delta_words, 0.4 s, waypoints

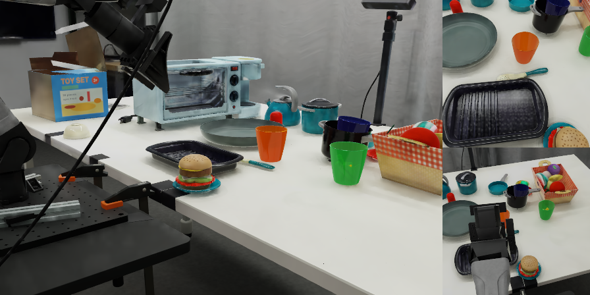R -138 128 991, 68 62 40, 52 -2 -86, 73. Camera 328, 0 26 97, 100 0 0

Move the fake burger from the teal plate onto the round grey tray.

R right 4 down 61 near 92 tipaway 2 cw 19 tipright 2
